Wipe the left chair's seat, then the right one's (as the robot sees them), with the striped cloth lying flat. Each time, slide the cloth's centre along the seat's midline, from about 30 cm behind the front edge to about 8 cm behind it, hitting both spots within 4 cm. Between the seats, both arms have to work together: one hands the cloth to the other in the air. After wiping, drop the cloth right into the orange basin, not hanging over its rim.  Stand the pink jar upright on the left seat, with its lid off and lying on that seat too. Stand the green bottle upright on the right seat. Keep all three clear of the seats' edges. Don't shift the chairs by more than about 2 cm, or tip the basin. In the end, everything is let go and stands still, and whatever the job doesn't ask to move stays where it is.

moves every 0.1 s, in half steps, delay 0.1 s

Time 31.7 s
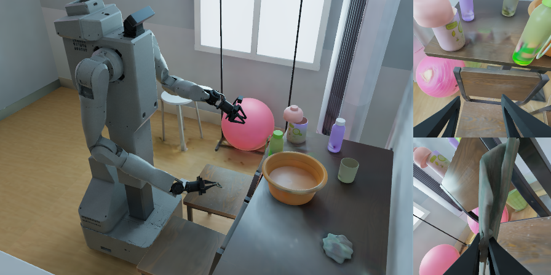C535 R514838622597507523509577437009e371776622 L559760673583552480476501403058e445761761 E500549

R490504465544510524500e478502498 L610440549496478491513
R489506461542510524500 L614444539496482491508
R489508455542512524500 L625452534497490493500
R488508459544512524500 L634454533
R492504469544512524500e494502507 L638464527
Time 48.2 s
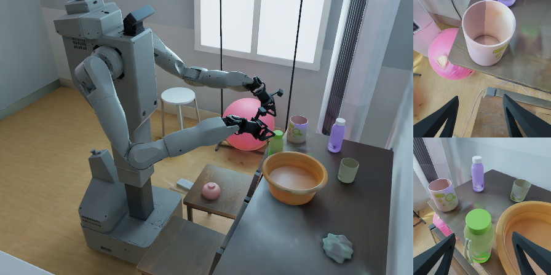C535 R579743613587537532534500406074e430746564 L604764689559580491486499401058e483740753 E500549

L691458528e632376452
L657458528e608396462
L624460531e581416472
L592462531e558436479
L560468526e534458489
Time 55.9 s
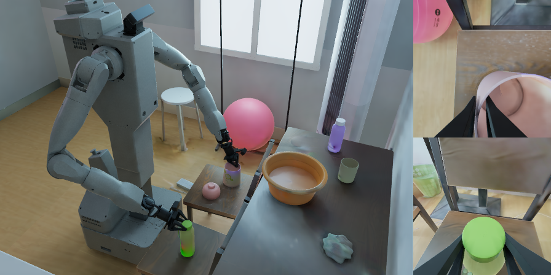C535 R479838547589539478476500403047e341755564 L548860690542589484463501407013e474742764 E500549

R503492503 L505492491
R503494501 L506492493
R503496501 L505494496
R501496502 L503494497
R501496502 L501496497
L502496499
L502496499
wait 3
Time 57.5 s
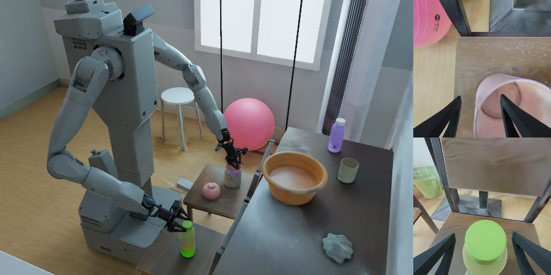C535 R480837548590538478476500403074e341755563 L550859688544588483463500407054e474742764 E500549

L495502504
L496502501
hold
R491478504 L489484504
R483456507 L481468507
R459424516 L466440513
R434408517 L461422532
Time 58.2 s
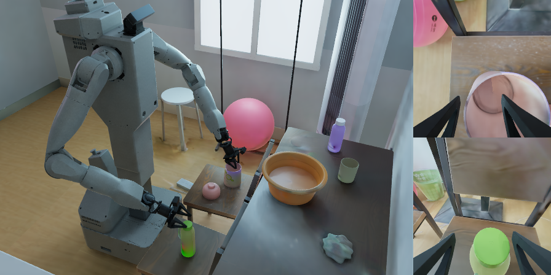C535 R477825550591536478476500403074e334750561 L545851687544588482462500407054e473738769 E500549

R418424528 L448412542
R435462526 L464448534
R434470524 L454452531
R449474522 L469470521
R451472523e456464502 L446464517
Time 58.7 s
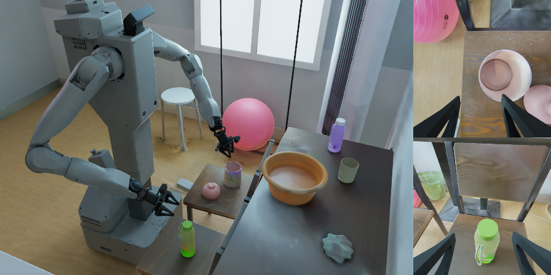C535 R464813556591537479477500403074e322739556 L535838692543588482462500408054e470729782 E500549

R448482516e458466503 L436462540
R465488509 L433464537
R481500516 L448478538
R495500504 L478490521
R500496496 L491494506
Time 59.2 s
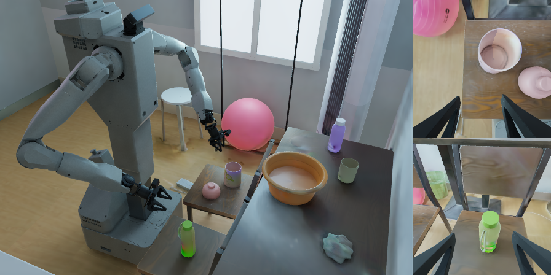C535 R457812558590538478476501403074e316734556 L524832699543588483462501407054e466722790 E500549

R500496496
hold
hold
hold
hold
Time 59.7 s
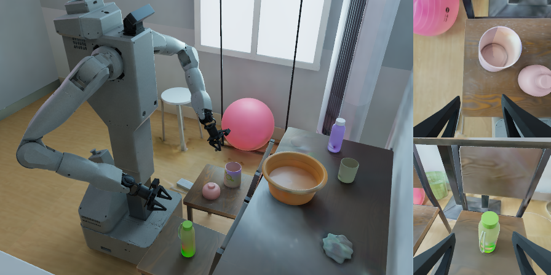C535 R457812558590538478476500403074e316734556 L524832699543589483463501407054e466722791 E500549

hold
hold
hold
hold
hold
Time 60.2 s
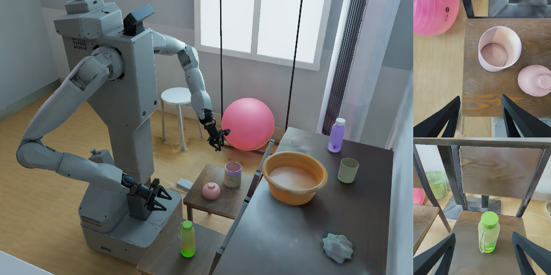C535 R457811558590538478476500403074e316734556 L524832699543589483463500407054e466722791 E500549

hold
hold
hold
hold
hold
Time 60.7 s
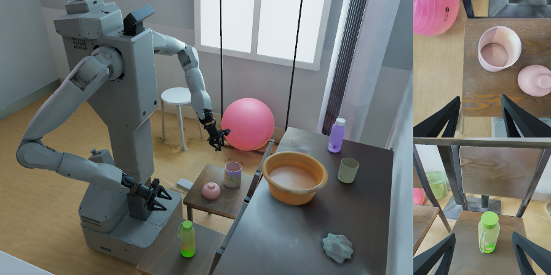C535 R457811558590538478476500403074e316734556 L524832699543589483463500407054e466722791 E500549

done
